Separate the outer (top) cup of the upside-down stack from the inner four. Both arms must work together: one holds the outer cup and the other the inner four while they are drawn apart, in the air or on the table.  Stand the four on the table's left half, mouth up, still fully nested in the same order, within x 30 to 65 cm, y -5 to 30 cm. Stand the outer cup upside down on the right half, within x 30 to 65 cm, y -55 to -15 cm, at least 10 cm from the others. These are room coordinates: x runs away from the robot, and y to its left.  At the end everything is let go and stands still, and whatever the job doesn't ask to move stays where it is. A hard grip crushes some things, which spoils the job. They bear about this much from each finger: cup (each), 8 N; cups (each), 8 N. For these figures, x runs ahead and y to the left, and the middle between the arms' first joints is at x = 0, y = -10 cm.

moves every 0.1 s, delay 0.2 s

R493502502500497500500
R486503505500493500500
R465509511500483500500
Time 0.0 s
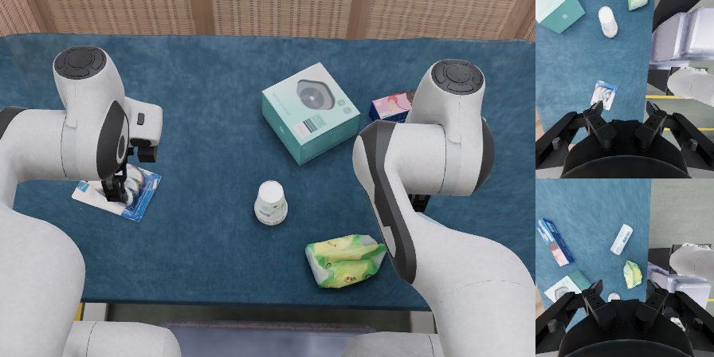C564 R566767379499600500496500400085e562682261 L440766382499600499498499400085e438683265

R446514518500474500500
R432521523499465501500
R426526525498460501500
R426531526497457501500
R428533527496455501500
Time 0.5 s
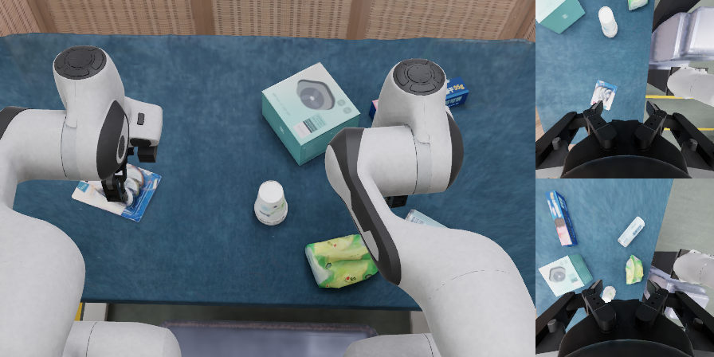C564 R550770384501600503527502404085e564680267 L440766382499600499498499400085e438683265

R430537527496455501500
R432540527496455501500
R435545525496455501500
R437550524496455501500
R445553521496455501500
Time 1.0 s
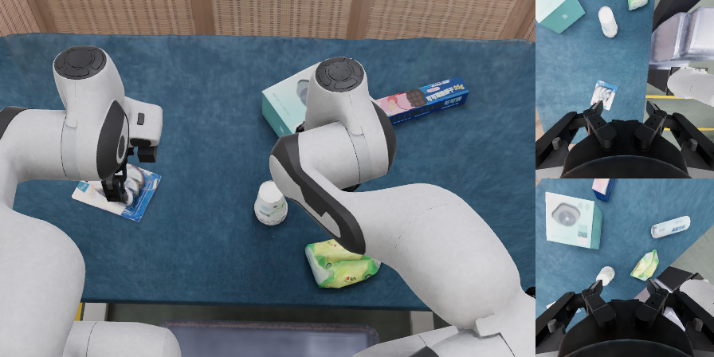C564 R526782392501600503575501434085e563676286 L440766382499600499498499400085e438683265

R451555519497455500500
R463551516498458500500
R472546513498461499500
R482534510499470499500
R489525508499478499500
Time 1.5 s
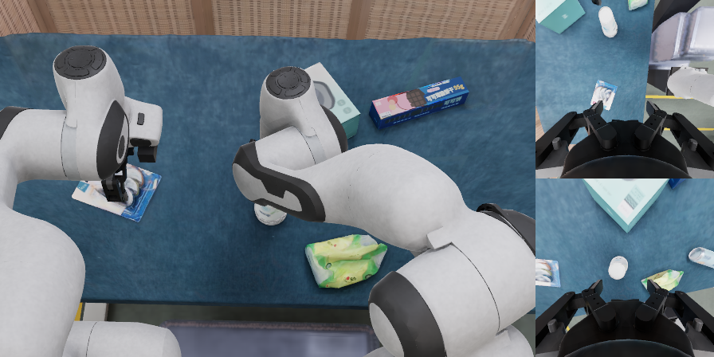C564 R509799398499600500599501483085e557675306 L440766382499600499498499400085e438683265

R493514507500486499500
R496508505501492499500
R497505504501495499500
R498504503501496499500
R498504502500497499500
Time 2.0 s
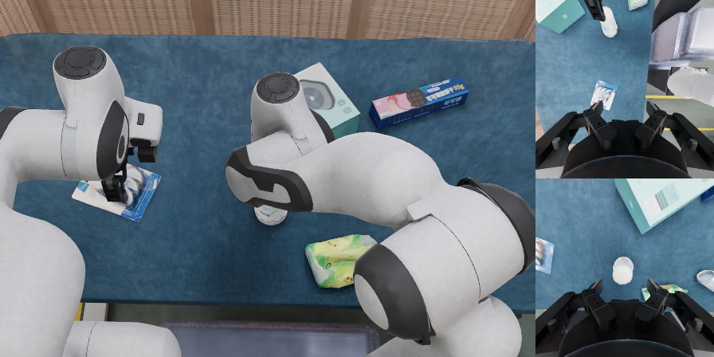C564 R507805399499600499600501500085e554677313 L440766382499600499498499400085e438683265

R498504502500497499500
R498504502
R499504502
R500504502
R500502502
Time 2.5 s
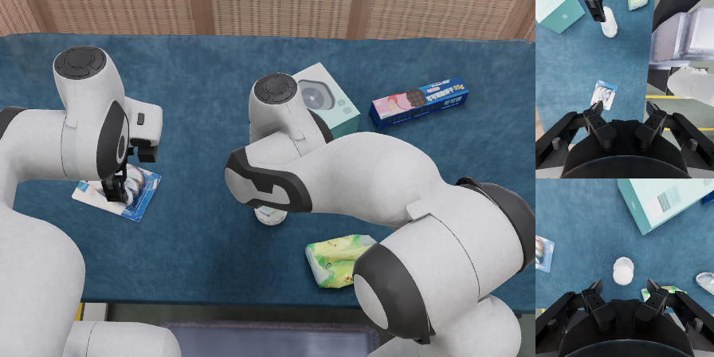C564 R506805399500600500600500503085e554677313 L440766382499600499498499400085e438683265

hold
hold
hold
hold
hold
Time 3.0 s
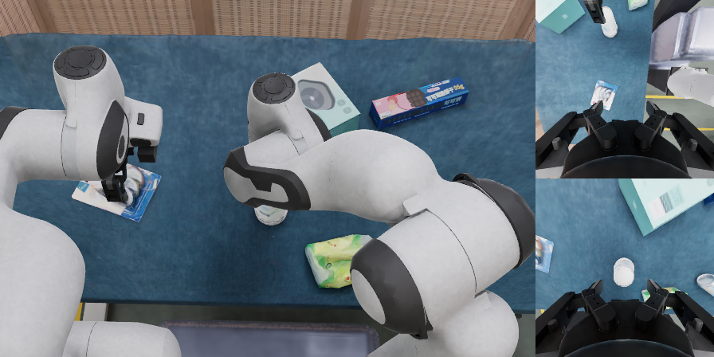C564 R506806400500600499600500503085e553677315 L440766382499600499498499400085e438683265

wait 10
R499505497
R497511496
R496523495
R496532496
R497534497
R498534498
R498530499
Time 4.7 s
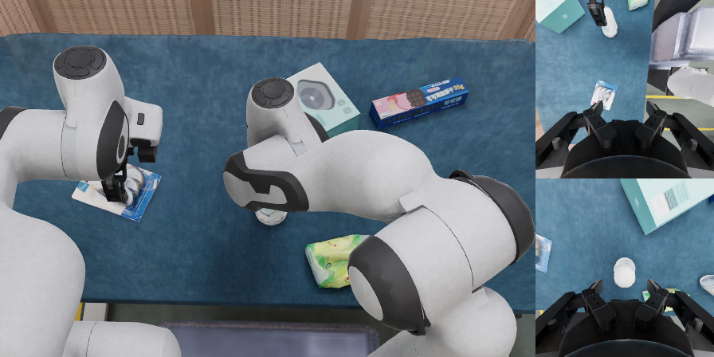C564 R505811399500600499600500504085e552678317 L440766382499600499498499400085e438683265

R498525499
R498520499
R499517499
R499515499
R499515499
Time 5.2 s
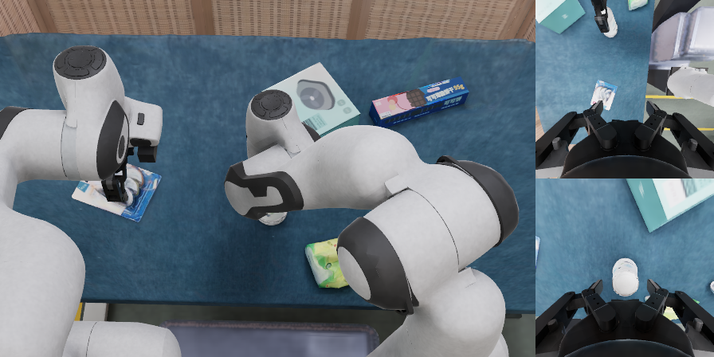C564 R505818399500600499600500505085e550680322 L440766382499600499498499400085e438683265

R499515499
R499514499
R500514499
R500511499
R500509499
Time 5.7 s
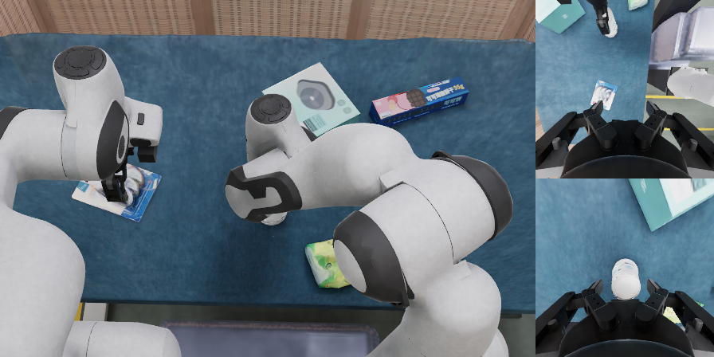C564 R505821399500600499600500505085e549681325 L440766382499600499498499400085e438683265

R500507499
R500506499
R499506499
R500506499
R500505499
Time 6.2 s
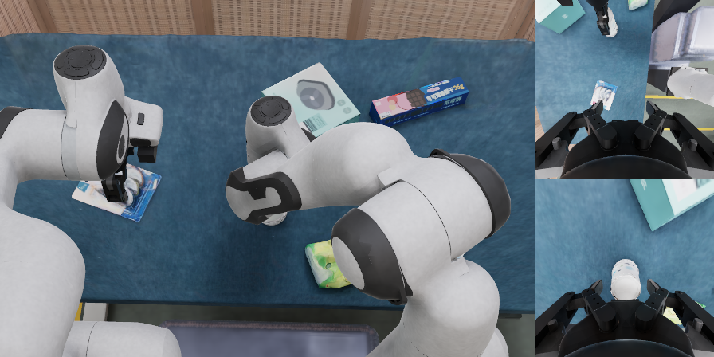C564 R505822399500600499600500504085e549681326 L440766382499600499498499400085e438683265

R499503499
hold
hold
hold
hold
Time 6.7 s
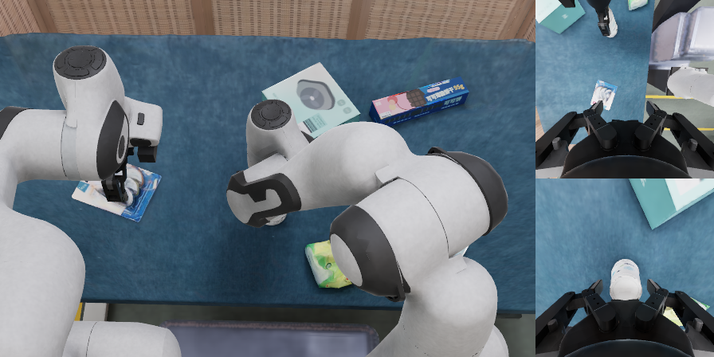C564 R504824399500600500600500503085e548682326 L440766382499600499498499400085e438683265

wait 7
R501498501
R501498501
R501498501
R501498501
R501498501
hold
R501498501
R501498500
R501498500500500500473
R501499500500500499473
R501500499500500499474
R501500499500500499490
hold
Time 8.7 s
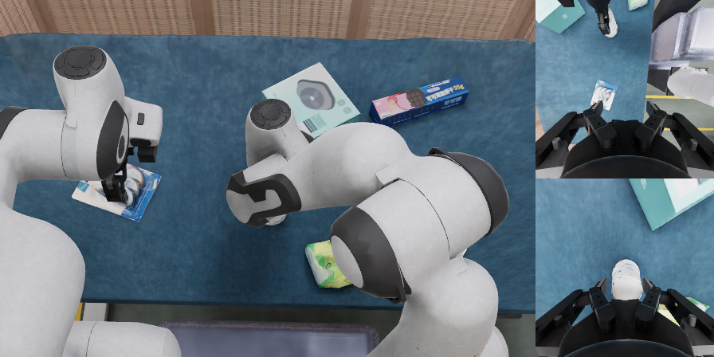C564 R504823399500600500600500503058e549681326 L440766382499600499498499400085e438683265

hold
hold
hold
hold
hold
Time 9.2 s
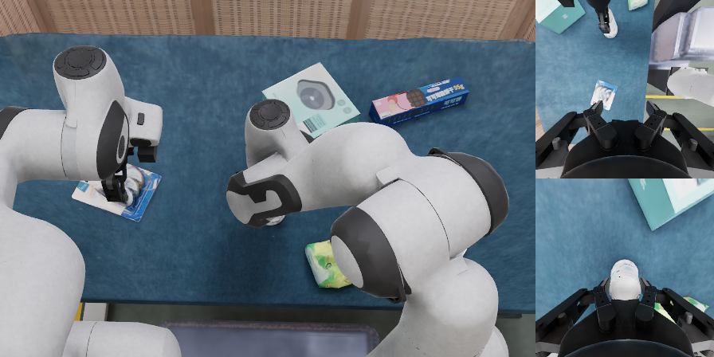C564 R504823399500600500600500503058e549681326 L440766382499600499498499400085e438683265

hold
R500502499
R500503499
R500504500
R500505499
R500505499
R500505499
R500505499
R500505499
R500505499
R500505499
R500505500
R500505500
R500505500
R500504500
R500504500
R500503500
R500503500
R500500500 L501501502498498498500
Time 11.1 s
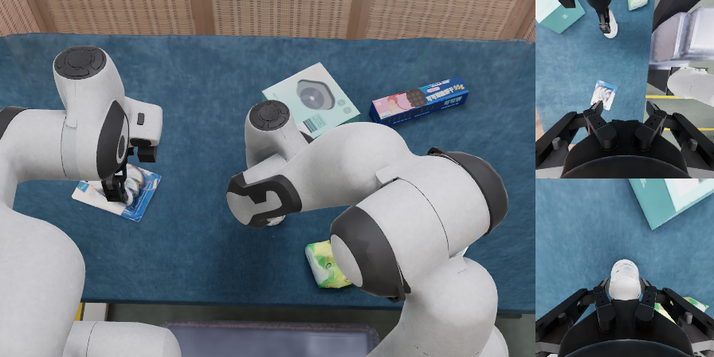C564 R505824399501600500600499503058e548681326 L440766382500600499498499400085e437682267

R500498500 L502502503496495497500
R500492500 L506504508489489491500
R500485500 L510507513483482486500
R500475500500500503500 L514511522475476481500
R500465500500500506500 L516515531470472479500
R499455500499500514500 L520518538467470478500
R500448499499500522500 L523520542465470477500
R501445498500500529500 L526521543465470477500
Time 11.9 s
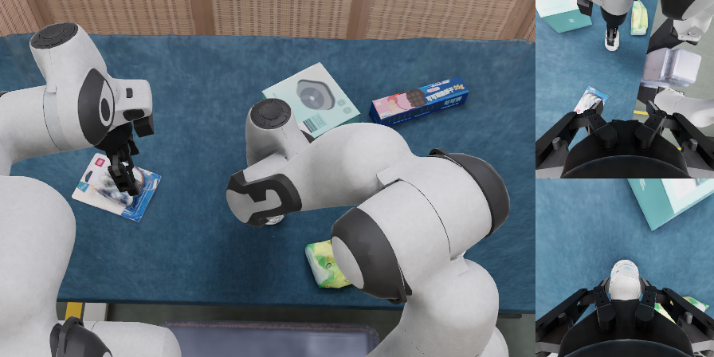C564 R504821399496600500600504502058e550680324 L446768386525594479522473406085e437677284

R503445496501500534500 L528519542466470477500
R502446494502500536500 L530517539467470477500
R501446495503500538500 L531514536467470477500
R500445497503500539500 L533511532467470476500
R498444499503500540500 L535510530468470476500
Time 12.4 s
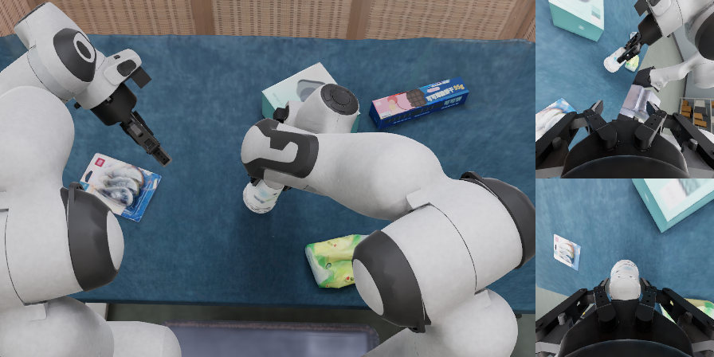C564 R505807400458591499591542498058e556677315 L458775399563568463539431439085e435677317

R499444501504500541500 L537508526468470476500
R499443504505501542500 L538507522468471476500
R502444507506501542500 L540506516468471476500
R504445510506502542500 L542505509469471476500
R507451514506502542500 L541504501471473478500
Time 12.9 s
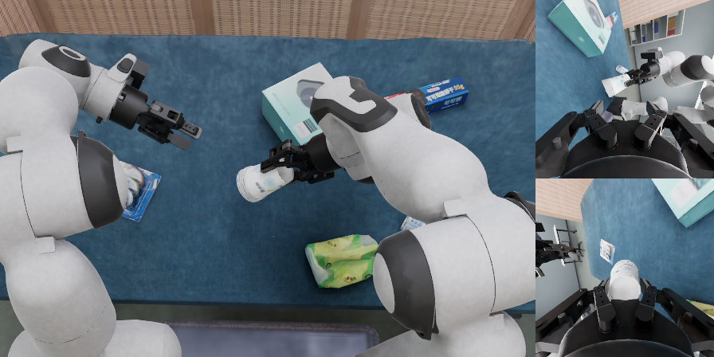C564 R507794399421562500561579495058e561676312 L473778409591531474528405486085e434682335

R510458518507503542500 L540501495473475479500
R510468521507503539500 L536499491479481484500
R510475525507504537500 L532498490484485488500
R507480526507503529500 L525497490490491494500
R503483525508503522500 L521496491494495497500
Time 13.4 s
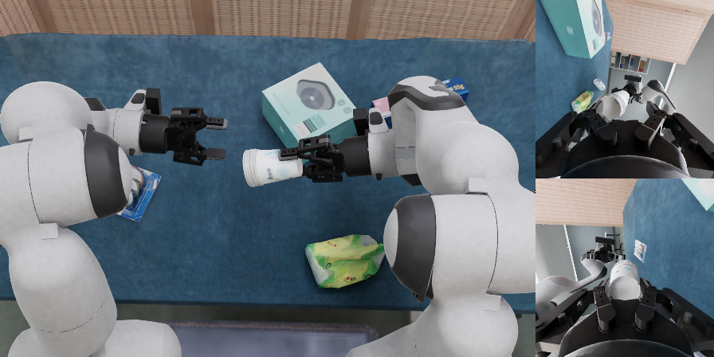C564 R513784399402520503519598493058e565678321 L487780408600503497503402520085e434684338

R500482523509502515500 L516495494496497500500
R497478521509502510500 L512495496498497501500
R497475519509502508500 L508495497498498501500
R497473518509503507500 L506495498498498501500
R497473517509503507500 L505496498498498501500
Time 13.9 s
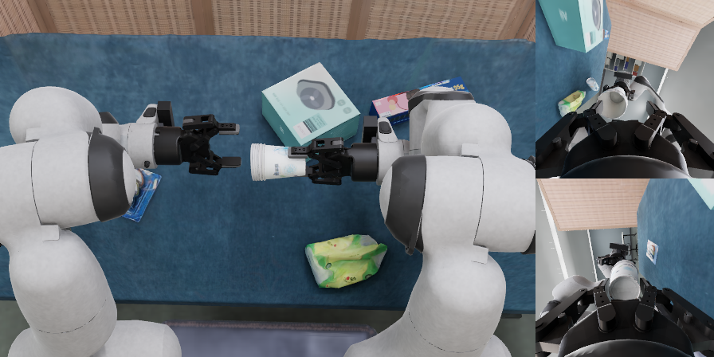C564 R514786401400506503506600492058e566683333 L492780406600499499499403524085e435684338

R498479513507502505500 L505496499498498501500
R499486507505501503500 L505496499498498501500
R500492502503501501500 L504496498
R500497499 L503497498
R500498498 L501498498
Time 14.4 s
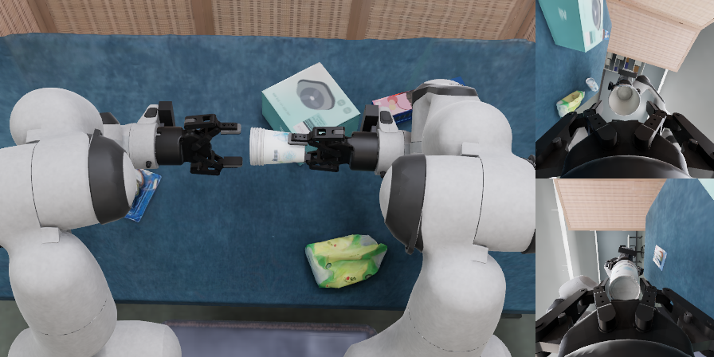C564 R514780406400500506500600500058e566683333 L493780406600500501500403525085e435683337

R499499497
R499499497
R499500497 L499502501
R500501497 L499502502
R500501498 L499501502
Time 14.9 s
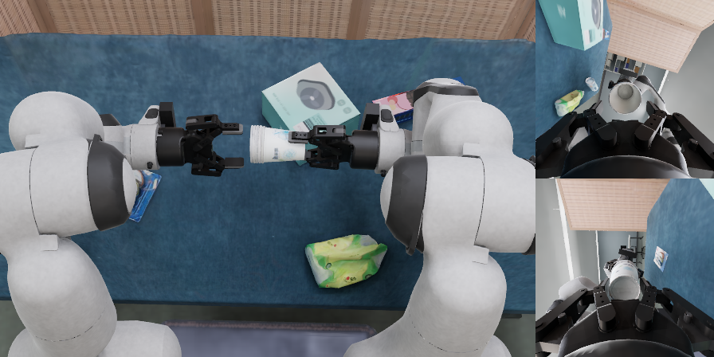C564 R514779406400500506500600501058e566683332 L493779405600500501500403525085e436682335

R500501498 L499501502
L499501502
L500501502
L500501502
R500501502 L500501502
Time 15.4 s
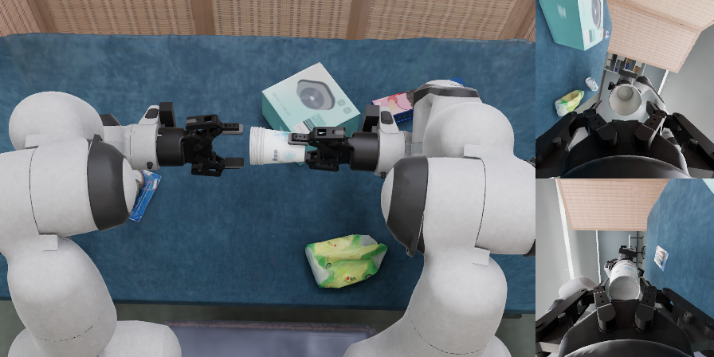C564 R514779405400500506500600500058e566682332 L493779405600500501500403525085e436682335

L500501501
L500502501
L500502501
L500502501
L500501501
L500501501
L500501501
R499500500
hold
R497500499499499500500 L503501499
R495501498 L505500498500501500500
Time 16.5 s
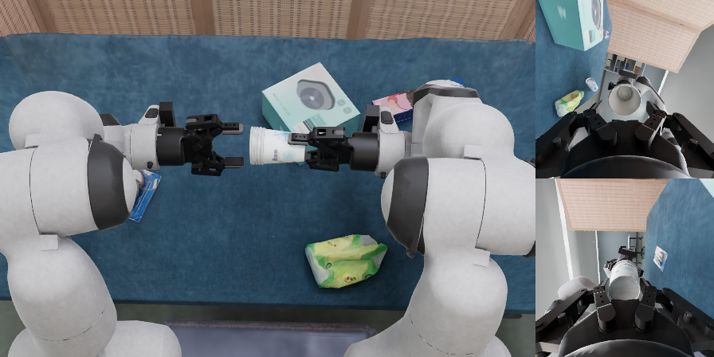C564 R514779405400500506500600500058e566682332 L493779406600500501500403526085e436682335

R493501497499498500500 L507500496
R493501497 L508499496501502500500
R492501497500498500500 L509499495
R493501497500498500500 L509500495501503500500
R493501497 L508500496
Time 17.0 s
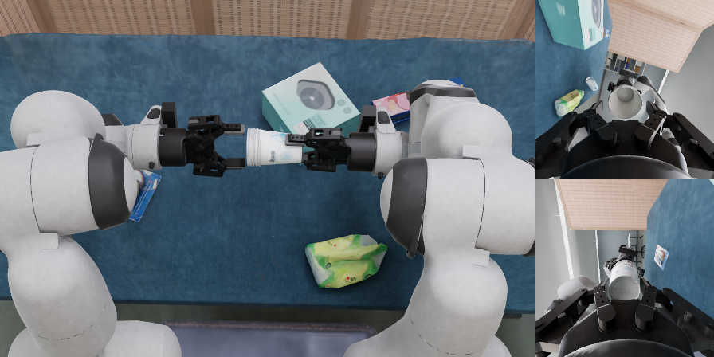C564 R512779404400500505500600500058e566682332 L495779405600500500500403526085e436682335

R494501497500498500500 L507500496
R495501497 L506500496
R495501498 L505500497
R496501498 L504500497
R497501499 L503500498
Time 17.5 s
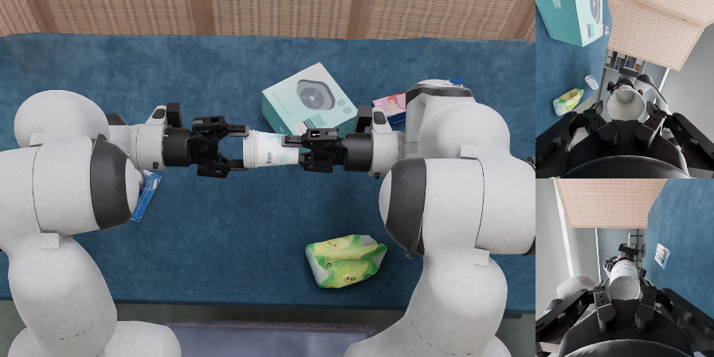C564 R510779404400500504500600500058e565682332 L497779404600500498500403526085e437682336

R497501499 L502500498
R498501499 L502500498
R498501499 L502500498
L502500498
L502500498
R501501501
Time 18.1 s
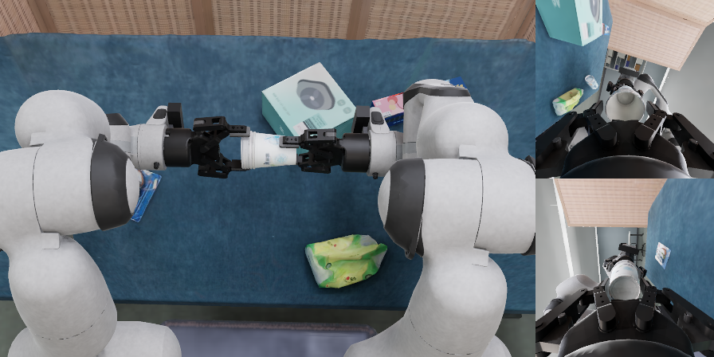C564 R509779403400500503500600500058e565682332 L497779404600500498501403526085e437682336

R502501501
R502501501
hold
hold
hold
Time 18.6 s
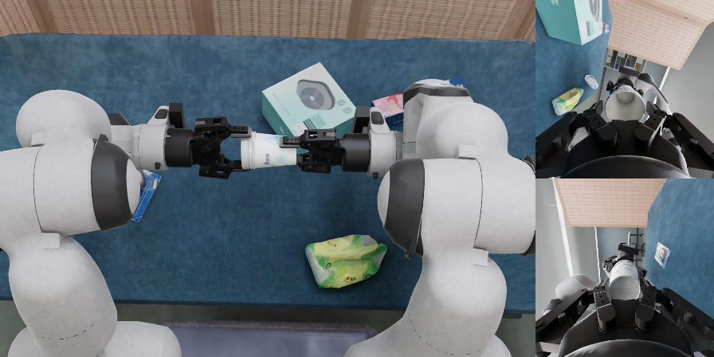C564 R510779403400500503500600500058e565682332 L497779404600500498501403525085e437682336

hold
L499500500500500500487
L499500499500500500487
L499500499499500500488
hold
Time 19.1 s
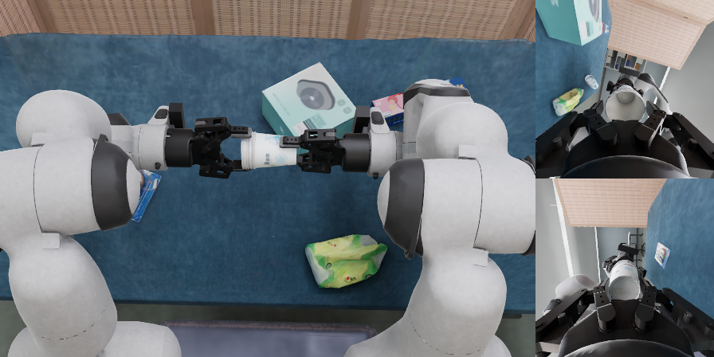C564 R510779403400500503500600500058e565682332 L497779404600500498501403525072e437682336

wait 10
L499499500
R502499501
R503499502 L497499501
R504499502 L496499502500499500500
R506499503500501500500 L494499503
R508499504 L492499504
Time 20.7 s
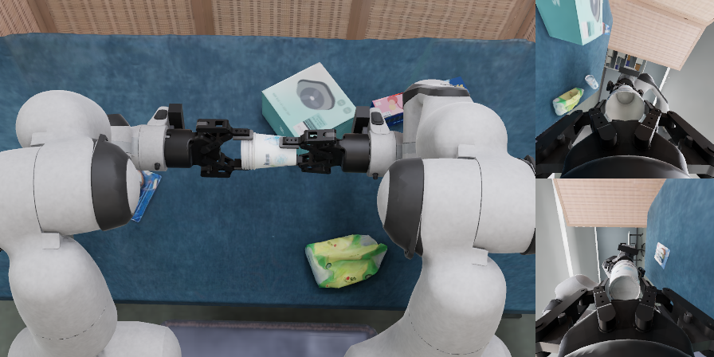C564 R510780403400500503500600500058e565682332 L497780404600500498501403526072e437682336

R510499506500502500500 L490499505501498500500
R512499506500503500500 L488499506501497500500
R515499507500503500500 L486498507501496500500
R517499508500504501500 L484498508501496500500
R519499509500505501500 L483498509501496500500
R518500509500505500500 L483497509501496500500
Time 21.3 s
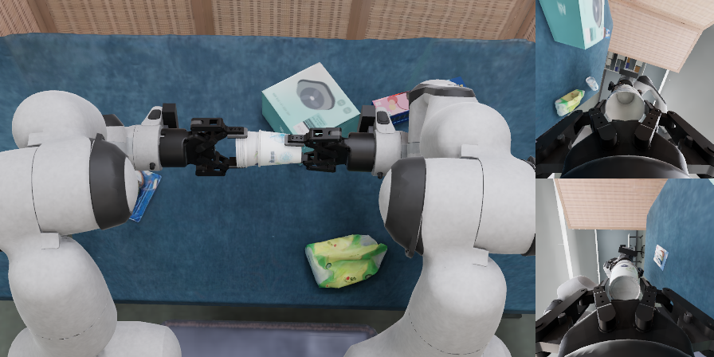C564 R513779405400500506500600500058e566682332 L494780405600501501500403526072e436682336

R517500508500504500500 L484497508501496500500
R512500506 L489497506
R510500505 L490497505
R510500505500502500500 L491497505501498499500
R511500505500503500500 L490497505
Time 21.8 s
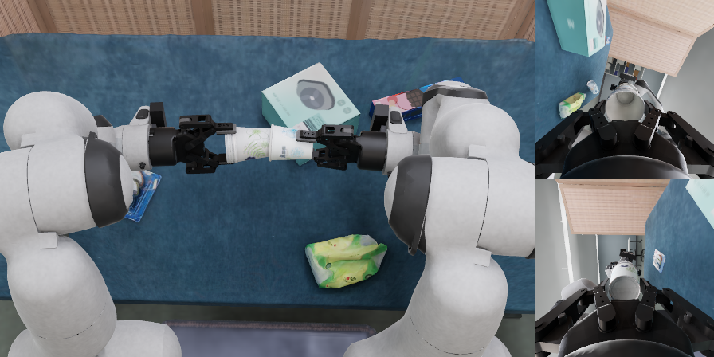C564 R518779407401500510500600500058e567682332 L489780408600501506499403526072e435682335

R512501505500503500500 L489497506501497499500
R511501505 L490496505
R509500504 L492496504
R506500503 L495496503
R504500502 L497496502
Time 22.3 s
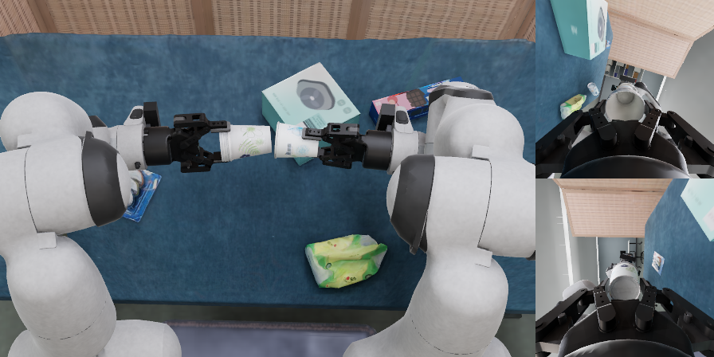C564 R521779408401501513501600500058e568682331 L486780409600501508499403526072e434682335

R503500502 L498496502
R503500502 L498496502
R503500501 L498496502
R502501501 L498496502
L499497502
L500497501
L501498501
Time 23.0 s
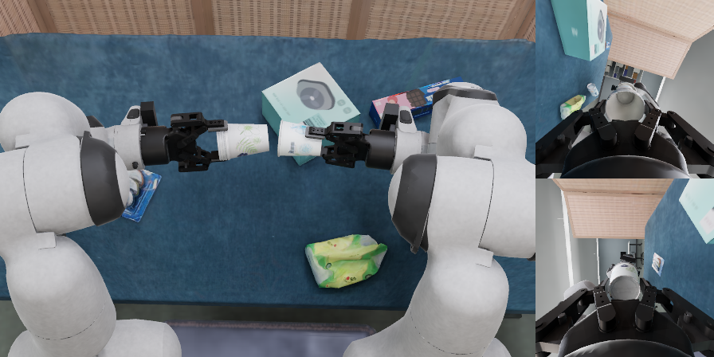C564 R522779409401500514500600500058e568682332 L485780409600500509498403526072e434682335

hold
hold
hold
hold
hold
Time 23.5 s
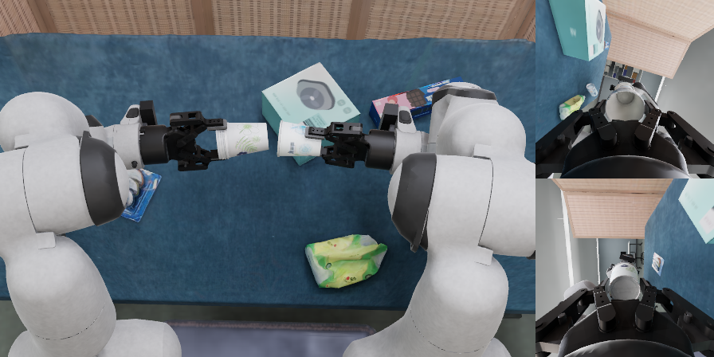C564 R522779409401500513500600500058e568683332 L485779410600500509498403525072e434682335

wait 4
R502500499500500497500 L498501500501501504500
R505501499499500494500 L496501500502502507500
R512502499499499484500 L490503499503505516500
R518502499498499475500 L485504497505508525500
R526501500497498466500 L478505495507510534500
R531498500498499461500 L474505493507511540500
R529504500498499457500 L476510492507512543500
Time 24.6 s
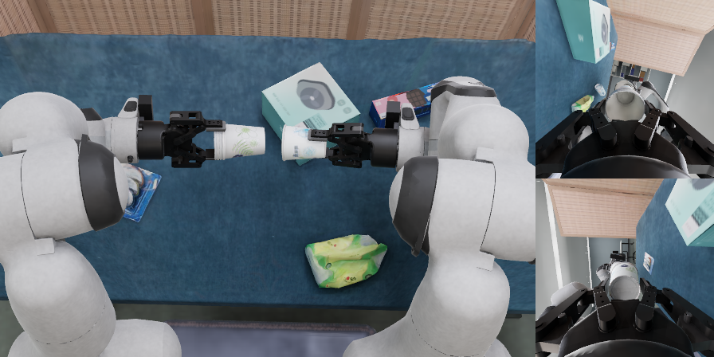C564 R527784410402519511519598498058e568681327 L482782409598517503517403519072e434680330

R525511499498499456500 L480516491508512544500
R518521498498499457500 L487523492508512544500
R513529497498498457500 L491529492508512544500
R509535495498498457500 L494533491508512544500
R507538494499499457500 L494535491508512544500
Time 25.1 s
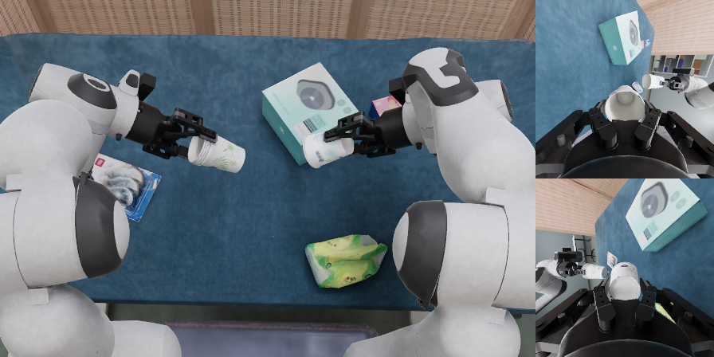C564 R538790412427568506568573496058e566676314 L473788408574567493567426500072e437676317

R506537494499499458500 L494534492509511543500
R506536494500499458500 L494532494510511542500
R505536495500499462500 L495531495510510539500
R504537498501500465500 L495530495509510535500
R503538500501500475500 L496530497508507526500
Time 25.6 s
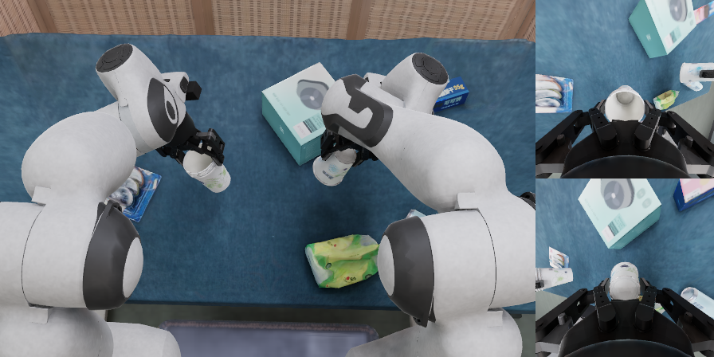C564 R540804410475597499597525497058e562676314 L471801407525597493594474480072e442675313

R502539502502500482500 L497531499506505518500
R502536503502500491500 L498533501503502510500
R502533503502501495500 L499534502502500505500
R500528504503501498500 L500532504
R500524504503501498500 L501530504
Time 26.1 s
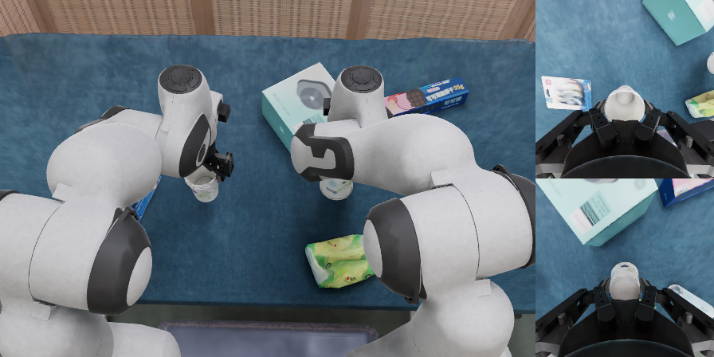C564 R541818409499600497600501498058e559679323 L470810405501600499596499471072e444676315

R499519504503501499500 L501526504
R499516504503501499500 L500523503
R499512504503501499500 L500519503
R499510504503501499500 L499517503
R499507504503501499500 L499514503
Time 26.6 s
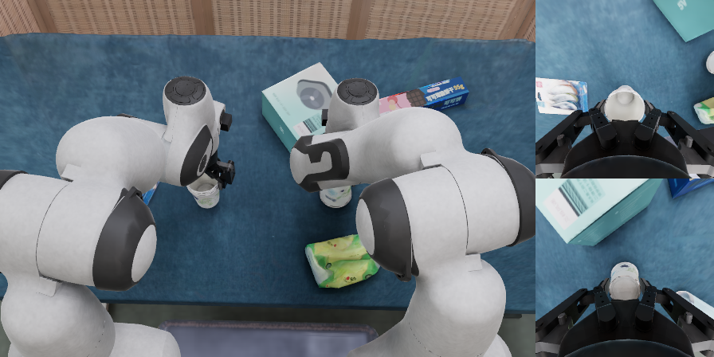C564 R541826409499600497600501498058e558682330 L470817405501600499596499471072e445677322

R499504505503501499500 L499512503
R499502505504501499500 L499510503
R499500505504501499500 L499508503
R499500505503501499500 L499508503
R499500504503501499500 L498507503
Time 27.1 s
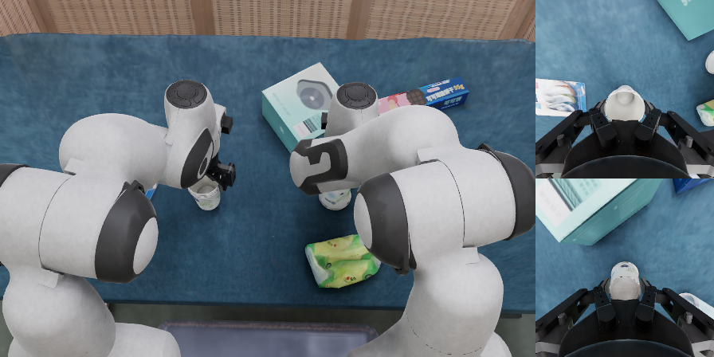C564 R541828409499600497600501498058e557683332 L471819405501600499596499471072e445678324

R499499504503501499500 L499507502
R499500503 L500506501
L501503500
L501501500
R502500499 L502499500
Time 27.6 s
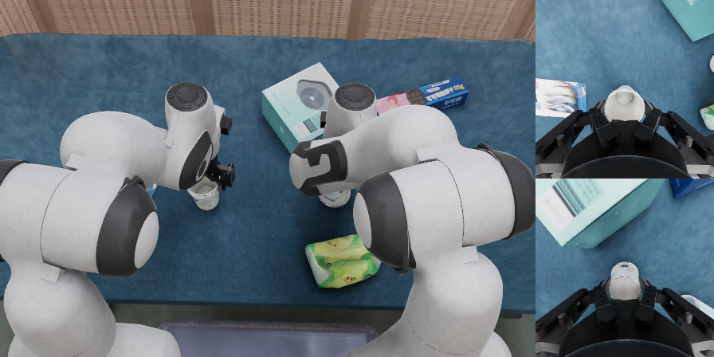C564 R541828410500600499600500497058e557683332 L470821406500600500596500472072e445679326

R502499498 L501498501
R502499498 L501498501
R501499498 L500498501
R500499498 L499498501
L499498501
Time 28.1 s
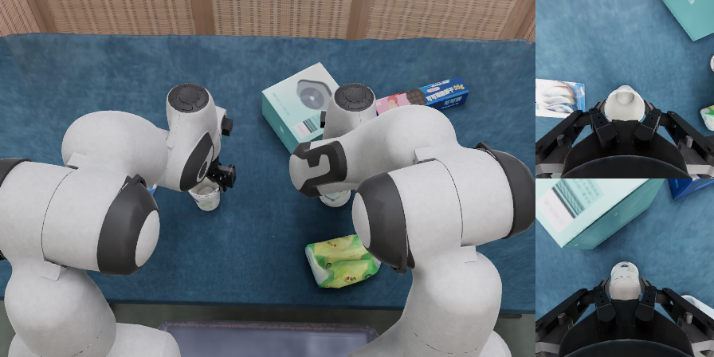C564 R541828410500600500600500497058e557683332 L470822405500600500596500472072e445679326

L500498501
L500498501
L500498500
hold
hold
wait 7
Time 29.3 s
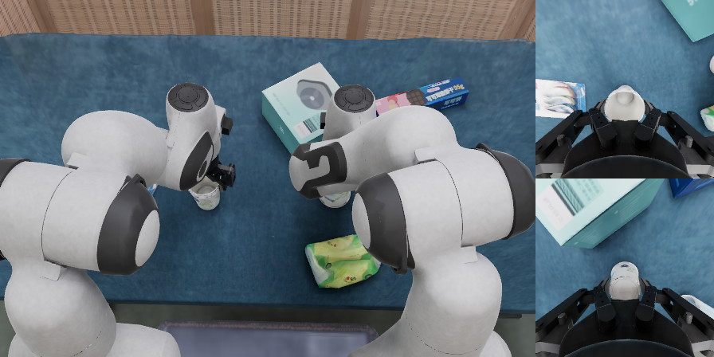C564 R541828410500600500600500497058e557683332 L470821406500600501596500472072e445679326

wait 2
R501500501500500500527 L500499499499500500513
R501500500500500500527 L500499499499500500513
R501500500500500500526 L500499499499500500512
R501500500500500500513
hold
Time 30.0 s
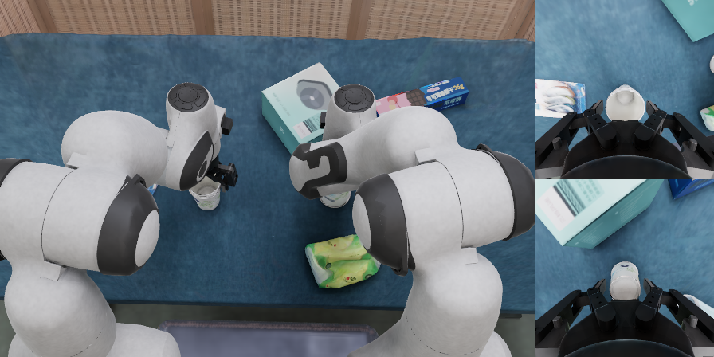C564 R541828410500600500600500497084e557683331 L470821406500600500596500472085e445679326

hold
hold
hold
hold
hold
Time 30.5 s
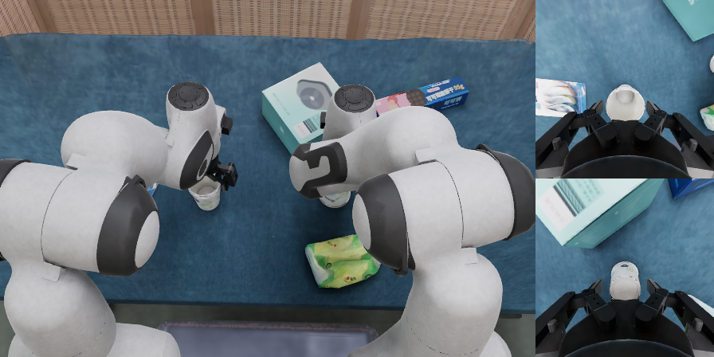C564 R541828410500600500600500497085e557682331 L470821406500600500596500472085e445678325

hold
R501496500 L500496500
R501492500 L500492500
R501484500 L500484500
R501477499 L501477500
R501463498 L501462499
R501451498 L501451499
R500440498 L500440499
R500433498 L500433498
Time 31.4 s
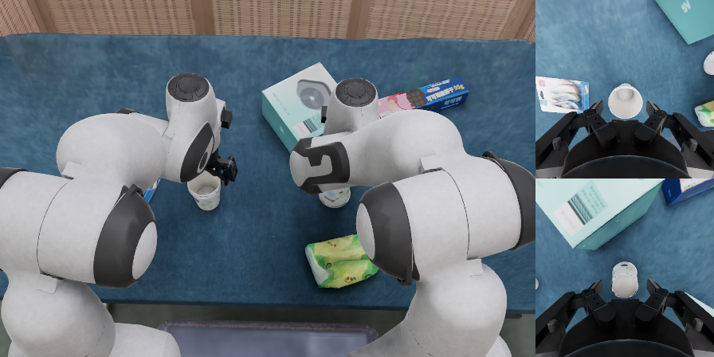C564 R541820410500600501600500497085e558680324 L470813406499600499596500473085e444677319

R499450499 L501451498
R499469500 L501472497
R498489501 L502492497
R498501501 L502504497
R498505501497500500500 L502508498
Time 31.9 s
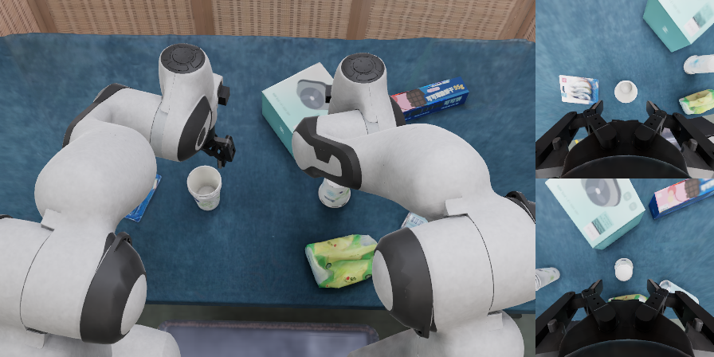C564 R542802410500600502600500497085e561676311 L470794406499600501596501473085e443675306

R498505501 L502508498
R497505502 L502507499
R497504504 L501505501
R497502505 L501504503
R497500505 L501503504
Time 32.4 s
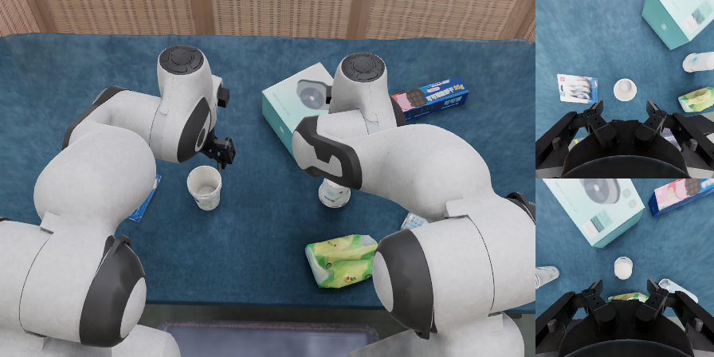C564 R542803409501600500600499497085e560676311 L470795405500600499596500472085e443675305

R498499504 L501502504
R498498502 L501501504
L501500503
L500499502
R499499498
